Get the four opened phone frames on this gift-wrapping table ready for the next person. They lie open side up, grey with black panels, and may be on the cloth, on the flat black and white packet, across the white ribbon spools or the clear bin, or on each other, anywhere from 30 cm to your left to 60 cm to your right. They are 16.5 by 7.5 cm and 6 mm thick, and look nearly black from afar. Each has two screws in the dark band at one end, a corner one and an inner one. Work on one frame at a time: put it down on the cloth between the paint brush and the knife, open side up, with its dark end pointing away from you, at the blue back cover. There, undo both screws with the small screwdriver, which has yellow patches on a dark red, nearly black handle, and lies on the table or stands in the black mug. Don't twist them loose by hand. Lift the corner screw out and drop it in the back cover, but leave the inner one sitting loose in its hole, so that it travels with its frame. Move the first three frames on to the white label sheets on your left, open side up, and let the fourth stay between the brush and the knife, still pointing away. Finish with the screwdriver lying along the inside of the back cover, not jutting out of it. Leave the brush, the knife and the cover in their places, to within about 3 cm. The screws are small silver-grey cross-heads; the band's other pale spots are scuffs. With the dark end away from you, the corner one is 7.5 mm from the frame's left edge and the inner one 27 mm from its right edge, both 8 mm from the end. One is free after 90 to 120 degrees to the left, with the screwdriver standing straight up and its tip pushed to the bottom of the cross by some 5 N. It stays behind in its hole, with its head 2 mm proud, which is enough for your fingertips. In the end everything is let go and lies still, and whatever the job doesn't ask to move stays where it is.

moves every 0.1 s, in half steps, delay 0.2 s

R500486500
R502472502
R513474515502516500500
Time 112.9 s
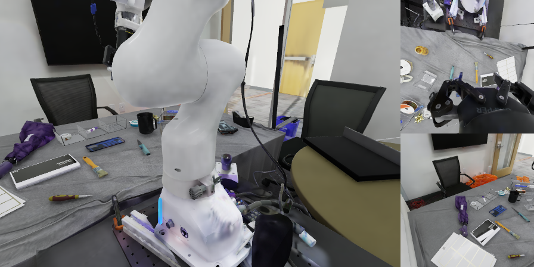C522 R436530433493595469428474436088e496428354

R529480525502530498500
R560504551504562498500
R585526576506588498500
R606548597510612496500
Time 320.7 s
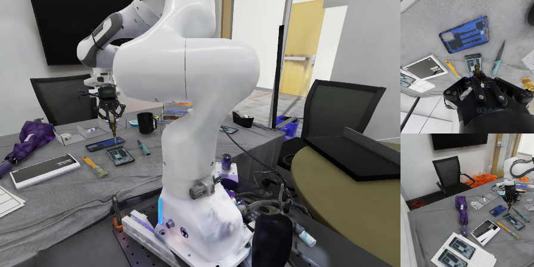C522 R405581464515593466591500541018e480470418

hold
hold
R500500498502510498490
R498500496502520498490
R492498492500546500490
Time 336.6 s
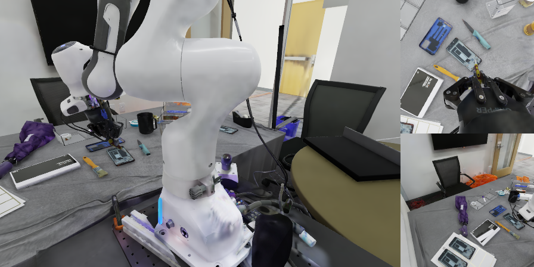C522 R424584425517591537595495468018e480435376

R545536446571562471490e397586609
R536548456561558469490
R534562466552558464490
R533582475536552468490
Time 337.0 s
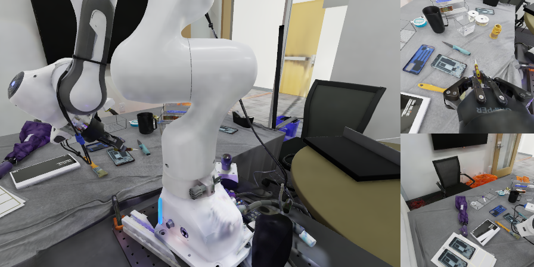C522 R432584417545566560580500440018e468442382

R533592479523546471490
R527590487511532480490
R518580491505520486490
R512558495500512492490
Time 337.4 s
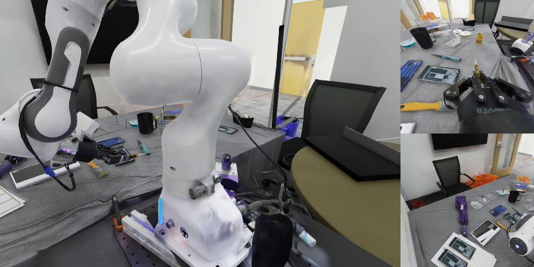C522 R436595414564549559567501426018e453458395

R506538498502506496490
R502522500
R502514502
R502510504
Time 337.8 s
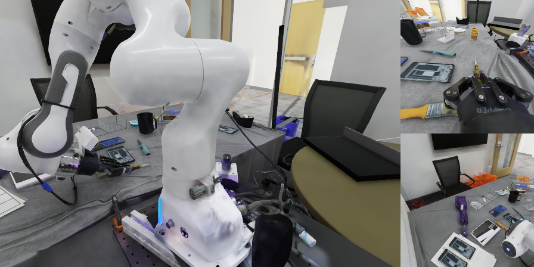C522 R437603413569548555562499422018e448468400

R504508504
R506506504
R506506504
R506504504
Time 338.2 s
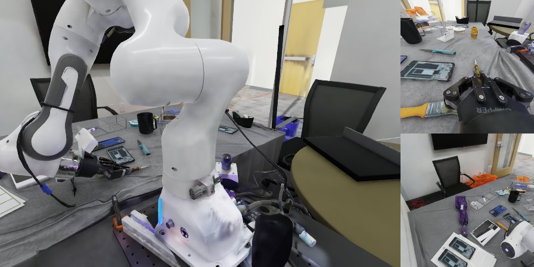C522 R436604413569547555562500422018e447470401

R506502504
R506502504
R506502504
R506500502
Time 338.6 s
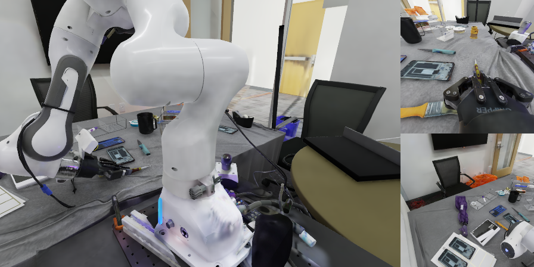C522 R437604413569547555562500422018e447470401

R502500502
hold
hold
hold
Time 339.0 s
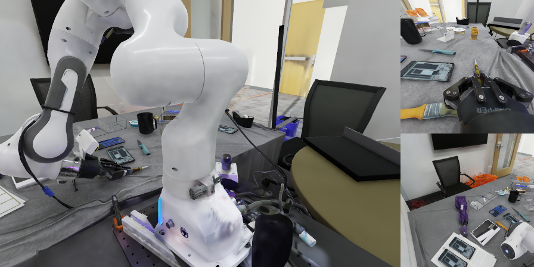C522 R437604413569546556563500422018e446470400

hold
R500498500498500500519
R500498500498500500519
R500484500498500500519
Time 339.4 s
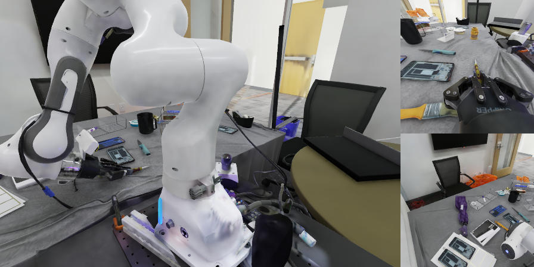C522 R437604414569546556563500422018e446470400

R500468500498500500511
R496442506496508504500
R492418510494514508500
R481424525483534517500
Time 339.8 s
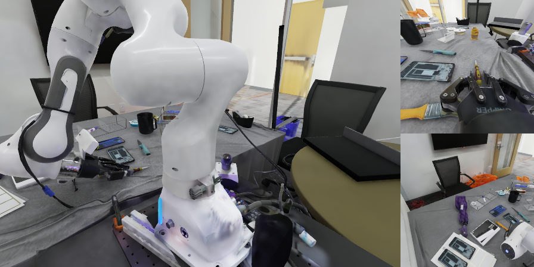C522 R436603414569546556563501422037e447468399

R470440543477550529500
R451466566470574547500
R434486583469592559500
R422498593473600569500e590490548
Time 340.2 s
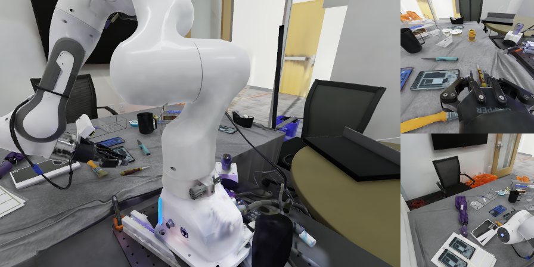C522 R431594419572557539545504411037e455462400

R412504594481604575500e584500548
R406508592493604576478
R404506590503604574478
R406508586515604569480
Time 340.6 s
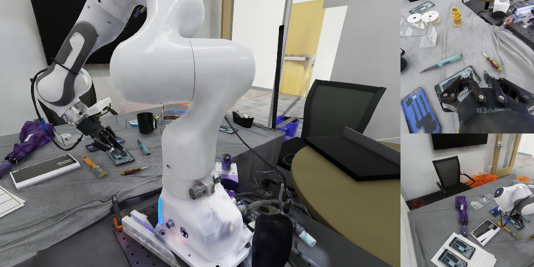C522 R419594436555584499493503400034e468459406

R408510582521604565490
R419512570525594555500
R427514561526584547500
R446524538520568535500
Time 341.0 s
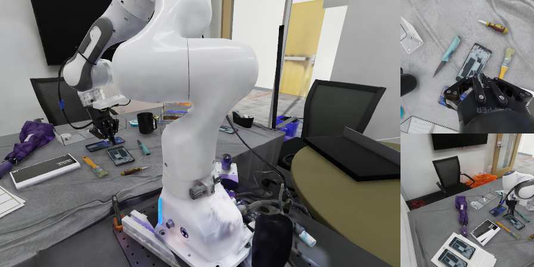C522 R405595452519598491445503417014e476459409

R461532522517554525500e484504499
R478536509509536514500e480508501
R488538499506522508500
R494528492502512504500
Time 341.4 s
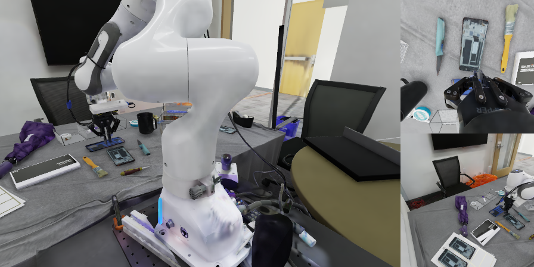C522 R398598459502600499423501437014e477460410

R498520492500506502500
R502514492
R502510492
R502510492
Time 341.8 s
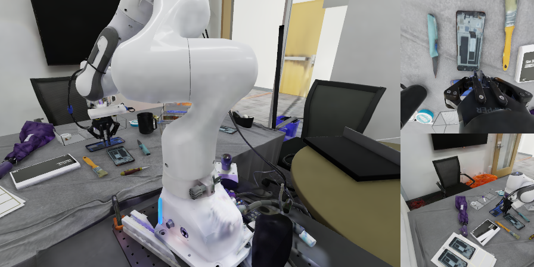C522 R397600459500600501420501440014e475461410

R502510492
R502510492
R502508494
R502506496
hold
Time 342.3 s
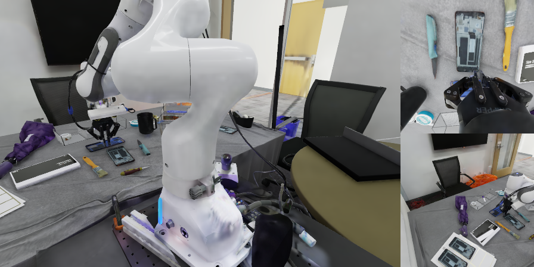C522 R397601458500600500420500440014e475461410

hold
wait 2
R498508502
R498516500
R498520500
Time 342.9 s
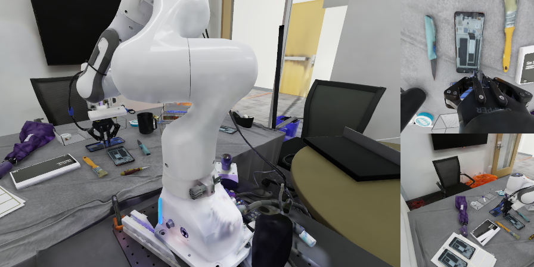C522 R397601458500600500420500440014e474462411

R496522500
R496518502
R496512504
R496506506
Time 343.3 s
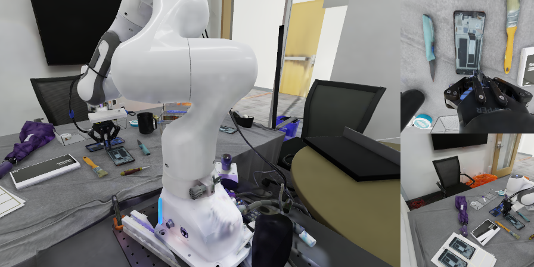C522 R398604457500600500420500440014e474462411

R496504508
R496504508
R496504508
R496504506
R496506504
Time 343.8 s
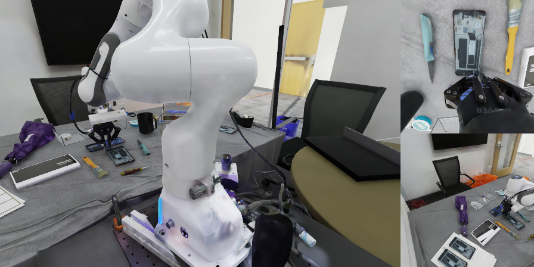C522 R398605458500600500420500440014e474463412

R498504502
hold
hold
hold
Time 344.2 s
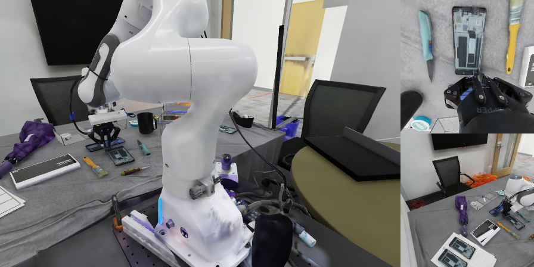C522 R397606458500600500420500440014e473464412

hold
R502500498498500500486
R502500498498500500486
R502500498498500500488
hold
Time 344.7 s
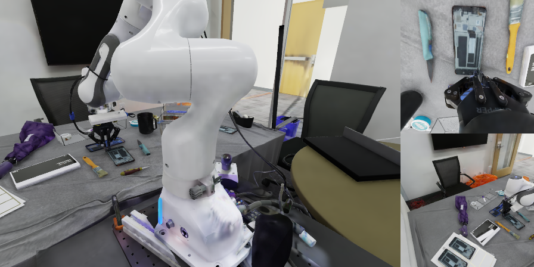C522 R397605458500600500420500440003e473464412

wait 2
R504498496
R504496496
R504490496
R504486496
R504482496
R504478496
R504478494
R504478494
R504478494
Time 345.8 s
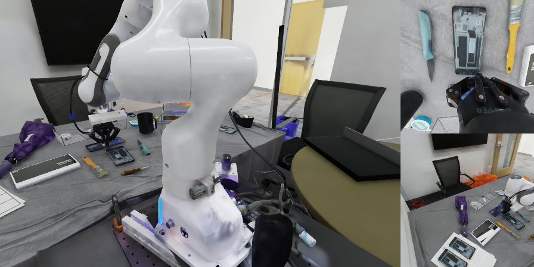C522 R397605458499600500420500441003e474464412

R504478494
R504478494
R504478496
R506482496
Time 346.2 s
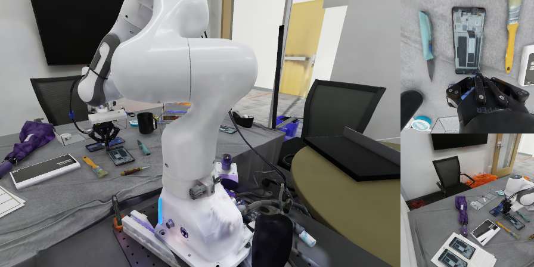C522 R397604458499600500419499441003e474463412

R506488496
R506496494
R506502494
R504504494
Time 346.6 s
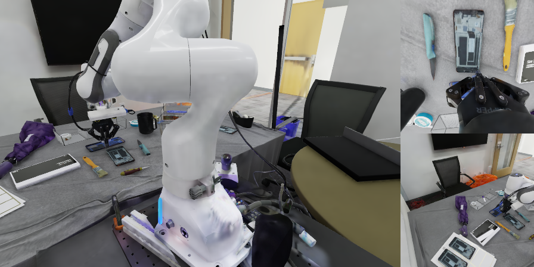C522 R397602458500600500420500441003e475462411

hold
hold
R496500504
R496498504
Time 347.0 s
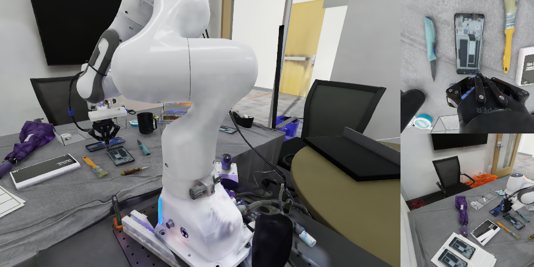C522 R398602457500600499420500440003e475462411

R496500504
R496500504
R496500502
R496500502
R496500502
R496500502
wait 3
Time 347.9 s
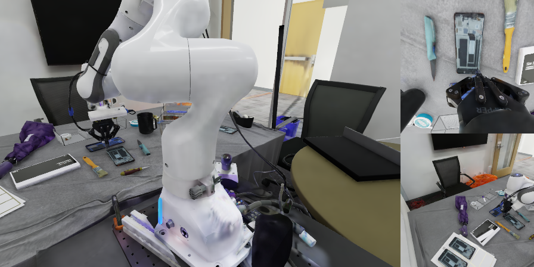C522 R397602458500600499420499440003e475462411

R500496508
R501490516
R508490548
R512490579
R517494601
R521504611
R515518599
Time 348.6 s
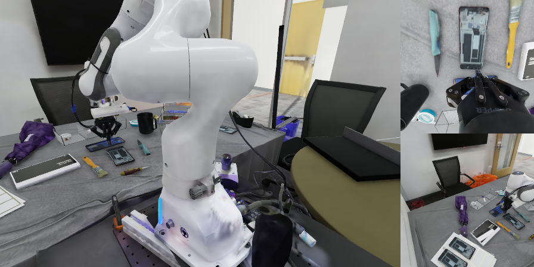C522 R399599466498600501420500440003e476462412

R508530582
R500540552494500498498
R497546530494500496498
R495544514494500496498
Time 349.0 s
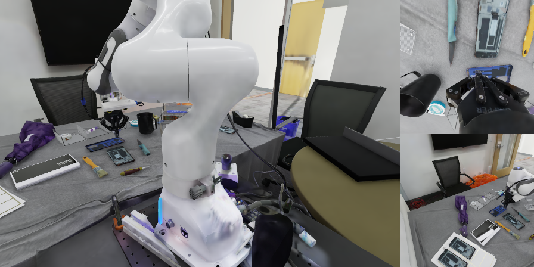C522 R402598479498600502420500440003e478466415

R498538508496500496498
R498532506
R500528506
R500524508
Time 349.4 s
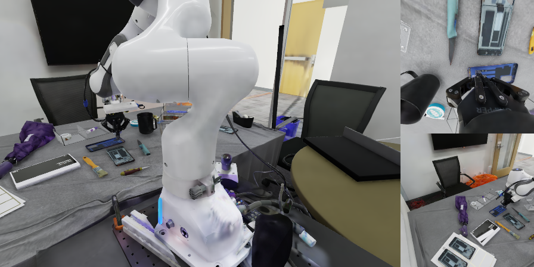C522 R401602480497600500420498441003e478469417

R500524508
R500522508
R500522508
R500522508
R500520508
R500518508
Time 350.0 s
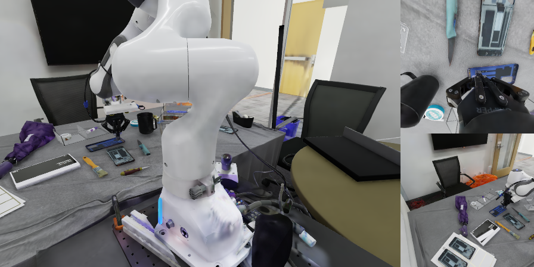C522 R401602480498600500420498441003e477470417

R500514506
R502508506
R502502504
R502498502
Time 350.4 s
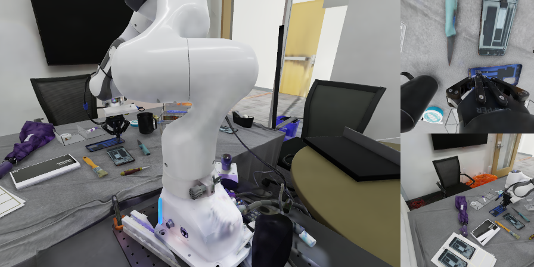C522 R401605480499600499420499440003e476472418

R502496500
R502496498
R502496496
R502496496
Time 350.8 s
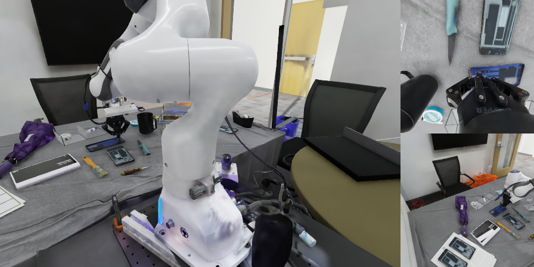C522 R401605481500600500420500440003e476473418

R502496496
R502496496
R502496496
R502496496
R502496496
R502496496
R502496496
R502496496
R502496496
R502498496
R502498496
R502498496
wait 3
R500500502500502500514
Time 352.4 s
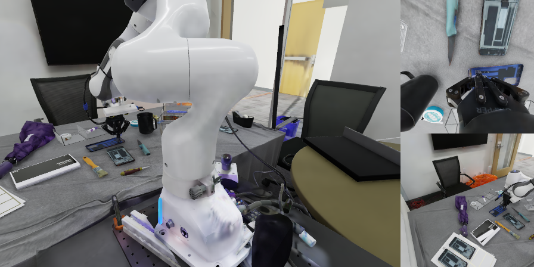C522 R401605481500600500420500440003e476472418

R500500502500502500512
R500486500500500500511
R502472498
R513460469
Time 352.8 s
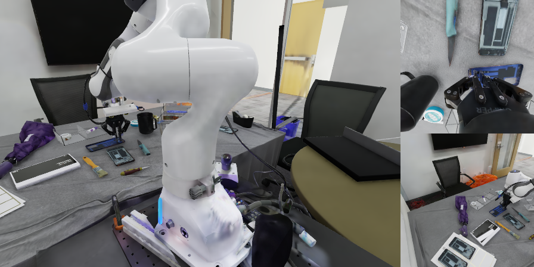C522 R401605481500600500419500441016e476471418

R525452439
R540456404
R549460382
R554474368
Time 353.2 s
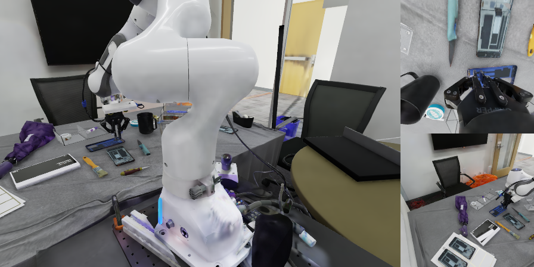C522 R403600475501600499420500440015e478466415

R558484365
R552496380
R543504400e501444444
R525510439504500504540e494466466
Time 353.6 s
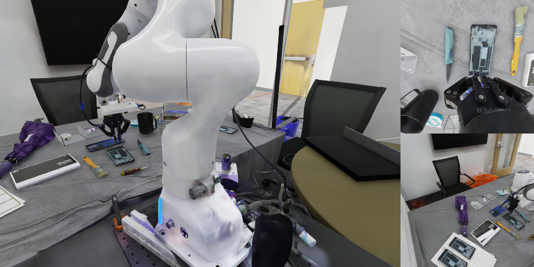C522 R411598456502600498420500440015e481456408

R511514470506500504540
R498508496506500506540
R488502509506500506540
R483496515506500506540
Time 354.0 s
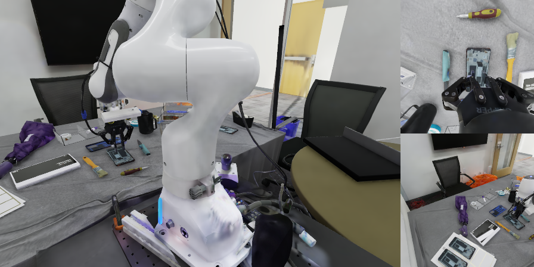C522 R416601446502600497420500440036e482451404

R481494517506500504540
R481494517506498504534
R481494517506498504525
R485494515506498504516
